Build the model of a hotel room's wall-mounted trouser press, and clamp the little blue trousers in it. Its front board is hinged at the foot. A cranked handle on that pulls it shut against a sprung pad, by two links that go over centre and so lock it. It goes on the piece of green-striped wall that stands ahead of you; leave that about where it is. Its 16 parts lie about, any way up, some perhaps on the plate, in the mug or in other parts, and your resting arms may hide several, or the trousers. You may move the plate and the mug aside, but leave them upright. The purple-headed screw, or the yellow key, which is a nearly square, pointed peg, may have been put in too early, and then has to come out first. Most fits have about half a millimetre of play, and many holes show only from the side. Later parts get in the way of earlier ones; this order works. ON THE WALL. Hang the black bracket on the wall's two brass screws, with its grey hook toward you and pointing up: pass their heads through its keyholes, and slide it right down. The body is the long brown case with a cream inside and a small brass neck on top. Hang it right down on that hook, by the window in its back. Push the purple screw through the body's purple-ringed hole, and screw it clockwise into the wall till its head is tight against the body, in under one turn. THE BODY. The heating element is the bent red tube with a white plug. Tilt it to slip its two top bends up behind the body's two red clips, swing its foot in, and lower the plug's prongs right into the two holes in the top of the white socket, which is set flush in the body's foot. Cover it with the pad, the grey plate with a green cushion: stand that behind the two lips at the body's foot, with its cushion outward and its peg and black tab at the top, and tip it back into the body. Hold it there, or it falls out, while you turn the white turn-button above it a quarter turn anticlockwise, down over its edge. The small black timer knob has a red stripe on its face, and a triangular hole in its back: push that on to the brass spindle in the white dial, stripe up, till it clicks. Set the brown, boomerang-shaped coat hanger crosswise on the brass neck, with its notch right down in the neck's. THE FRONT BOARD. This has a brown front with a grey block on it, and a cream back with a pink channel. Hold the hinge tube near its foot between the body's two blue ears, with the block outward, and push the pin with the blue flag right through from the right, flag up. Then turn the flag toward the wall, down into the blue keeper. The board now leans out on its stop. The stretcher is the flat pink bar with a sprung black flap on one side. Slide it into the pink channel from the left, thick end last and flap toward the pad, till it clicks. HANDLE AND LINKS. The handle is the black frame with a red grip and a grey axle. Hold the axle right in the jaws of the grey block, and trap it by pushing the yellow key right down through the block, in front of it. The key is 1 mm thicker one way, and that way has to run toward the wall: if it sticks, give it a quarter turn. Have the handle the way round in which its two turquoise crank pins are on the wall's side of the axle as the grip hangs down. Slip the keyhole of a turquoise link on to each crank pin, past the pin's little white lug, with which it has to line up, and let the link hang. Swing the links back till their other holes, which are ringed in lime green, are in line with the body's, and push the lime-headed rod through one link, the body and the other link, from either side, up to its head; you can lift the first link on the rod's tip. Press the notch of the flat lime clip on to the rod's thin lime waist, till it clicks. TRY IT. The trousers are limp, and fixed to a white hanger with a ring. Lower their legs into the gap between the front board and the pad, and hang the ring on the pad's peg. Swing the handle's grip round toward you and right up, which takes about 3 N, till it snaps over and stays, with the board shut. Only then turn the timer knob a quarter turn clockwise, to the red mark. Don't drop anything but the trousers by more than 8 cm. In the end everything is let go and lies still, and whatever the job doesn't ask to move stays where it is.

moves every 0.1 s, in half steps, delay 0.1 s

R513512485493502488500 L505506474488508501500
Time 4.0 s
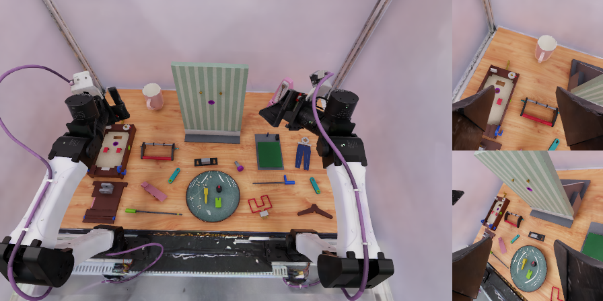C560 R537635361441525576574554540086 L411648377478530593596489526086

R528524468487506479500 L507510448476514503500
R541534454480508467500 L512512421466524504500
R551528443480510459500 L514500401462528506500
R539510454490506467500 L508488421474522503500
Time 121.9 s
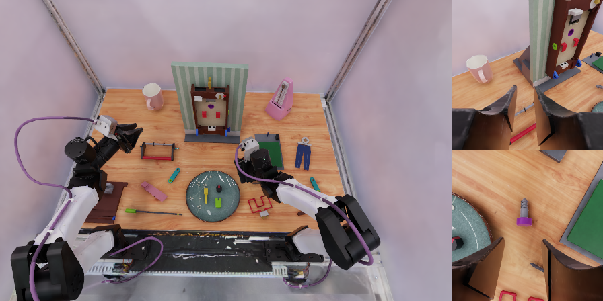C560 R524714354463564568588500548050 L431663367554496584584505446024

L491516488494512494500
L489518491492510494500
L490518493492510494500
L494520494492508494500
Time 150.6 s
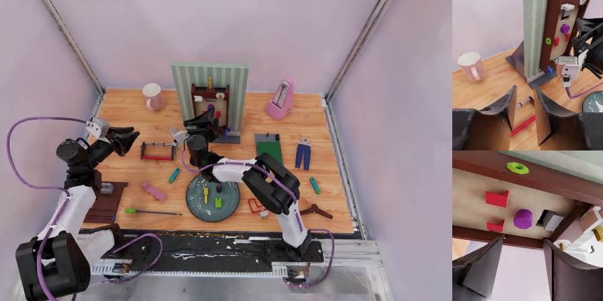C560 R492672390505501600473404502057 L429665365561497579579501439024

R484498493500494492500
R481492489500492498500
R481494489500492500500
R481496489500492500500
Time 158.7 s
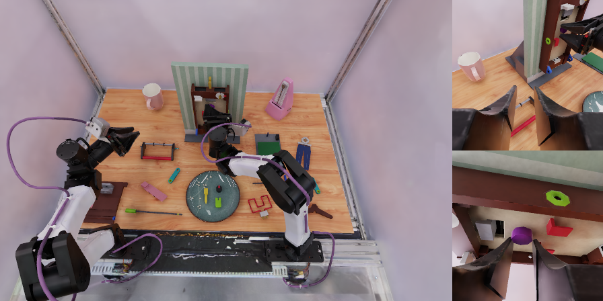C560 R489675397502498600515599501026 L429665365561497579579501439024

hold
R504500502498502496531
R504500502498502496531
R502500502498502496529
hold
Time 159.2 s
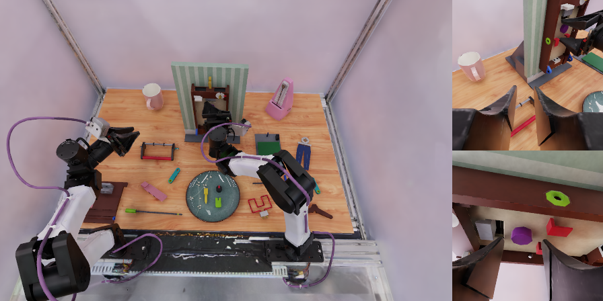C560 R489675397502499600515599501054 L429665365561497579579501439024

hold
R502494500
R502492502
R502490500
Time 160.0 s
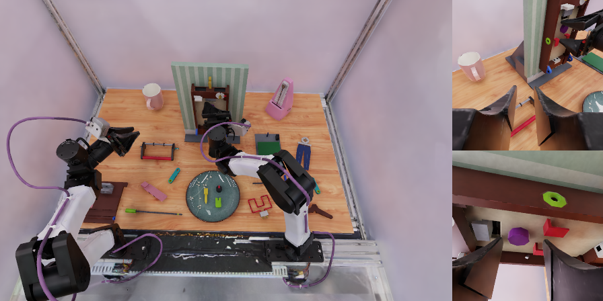C560 R489676397503500600517599500055 L429665365561497579579501439024

R500494498
R500492498
R500494500
R500494500
R500494500
R500494500
R500494500
R500494498
R500494500
R500496498
R502496500
R502496500
R502496500
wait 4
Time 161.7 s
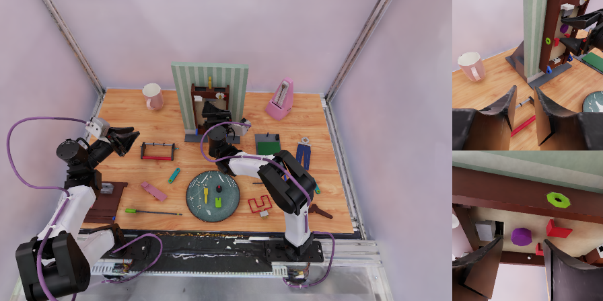C560 R489675397503499600517599500055 L429665365561497579579501439024

R499502482
R498502464
R501504448
R500514436
R501528420494494492500
R505538412489492489500
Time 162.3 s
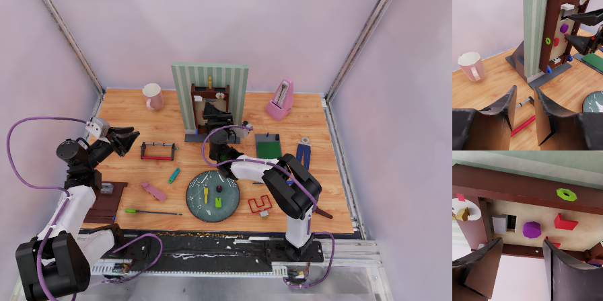C560 R490671391503497600515599502055 L429665365561497579579501439024

R519544405483486479500
R525544404479482475500
R523550419476480471500
R524566423470476464500
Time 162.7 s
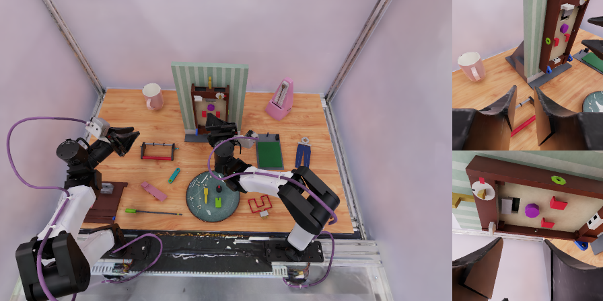C560 R494670378499500600517598500055 L429665365561497579579501439024

R522582423463468456500
R523598419459464450500
R527598416457460448500
R530602422455460446500
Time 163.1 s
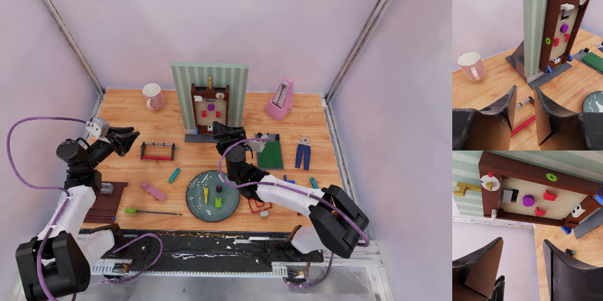C560 R499668368488509599528596495055 L429665365561497579579501439024

R532610424453458443500
R536616428453458443500
R538618428451458441500
R538614426451458443500
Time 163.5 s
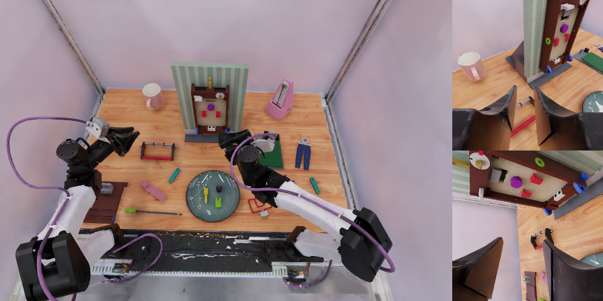C560 R504671359475524594545589489055 L429665365561497579579501439024

R538608426451458445500
R538590428453458449500
R536572430457458452500
R536562430457456454500
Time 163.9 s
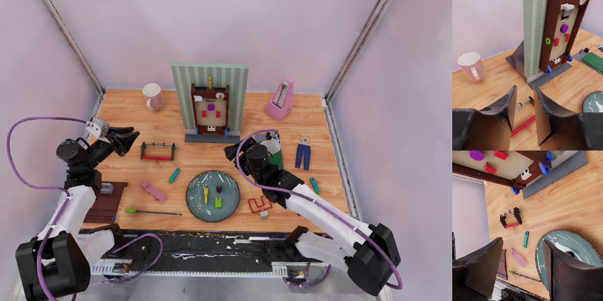C560 R511680350468547583565574483055 L429665365561497579579501439024

R538562430457456456500
R540562428457456456500
R542562427457458456500
R542560425457456456500
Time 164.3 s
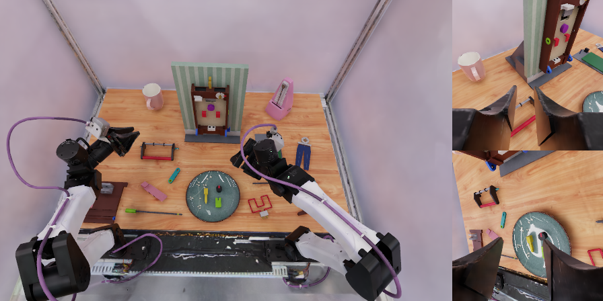C560 R517683343466564569580559486055 L429665365561497579579501439024

R544558427456458458500
R544562427456458458500
R546564427454458459500
R548564425454458459500
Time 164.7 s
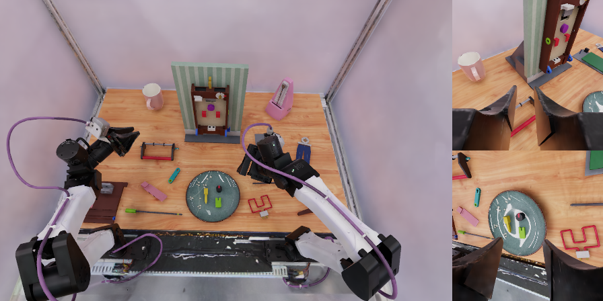C560 R524687336468578554590542493055 L429665365561497579579501439024

R550560427454460459500
R550560427456460458500
R552560427456460458500
R552564425456460460500
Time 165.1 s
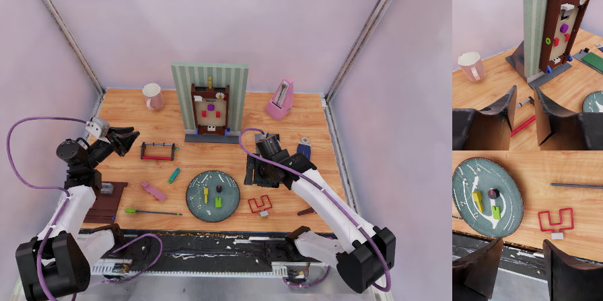C560 R530693328476590536597525503055 L429665365561497579579501439024

R552564425456460460500
R550570429458464462500
R548574433458468464500
R548578435462474466500
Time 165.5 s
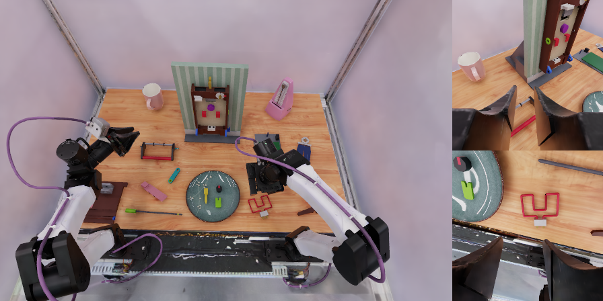C560 R535698323484596521598512517055 L429665365561497579579501439024

R543568441466480472500
R537562448471484476500
R529556454475488479500
R528556456477490481500
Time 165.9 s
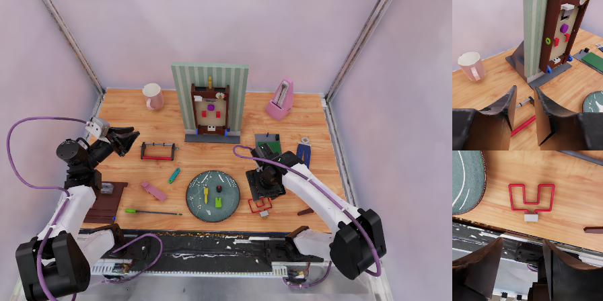C560 R539704319491599512597506524055 L429665365561497579579501439024

R524554461477492481500
R520548465481492483500
R520548467481492485500
R520548465481492485500
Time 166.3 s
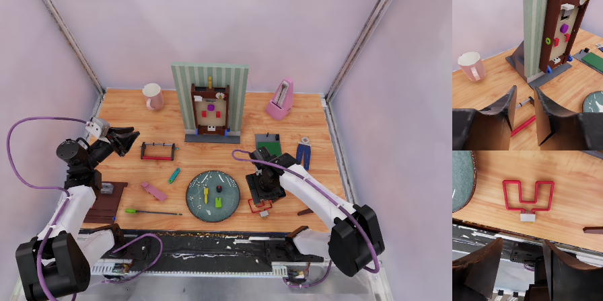C560 R540708317494599509596504527055 L429665365561497579579501439024

R522546465481494485500
R520540467481494485500
R520536467481496485500
R518530467481496487500
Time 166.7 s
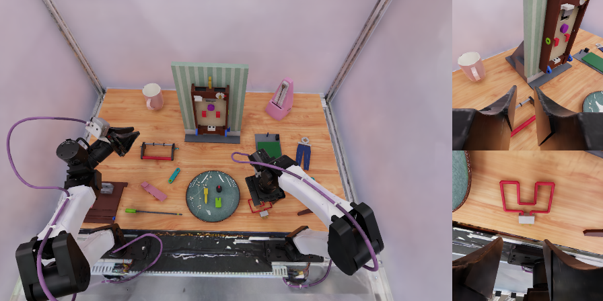C560 R540711317494599508596503528055 L429665365561497579579501439024

R518530467481496487500
R518528465481496487500
R518528465481496487500
R518524469483496489500
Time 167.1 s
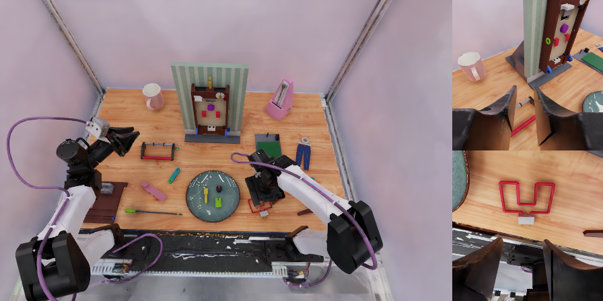C560 R541712316496600507596502529055 L429665365561497579579501439024

R513514479490498493500
R509504487496500496500
R506500492
R504498494
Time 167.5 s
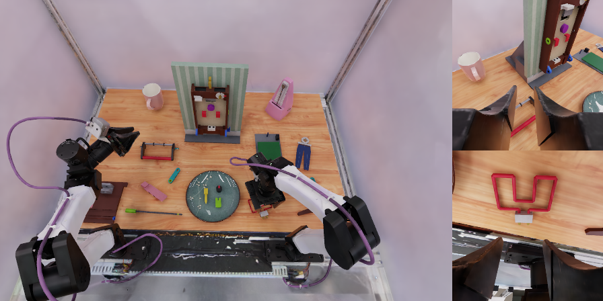C560 R542715314499600502596500530055 L429665365561497579579501439024

R502498496
hold
hold
hold
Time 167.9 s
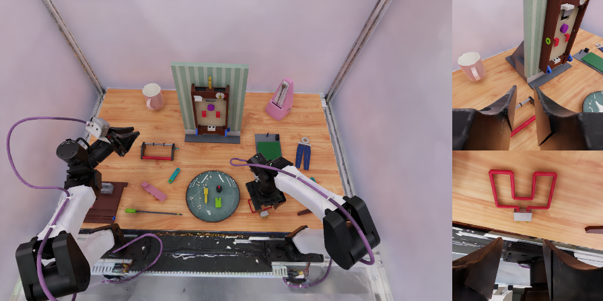C560 R542715313500600501595500530055 L429665365561497579579501439024

hold
R500520500500502500500
R500538500
R500550500498504500500
R496550506
R493542514
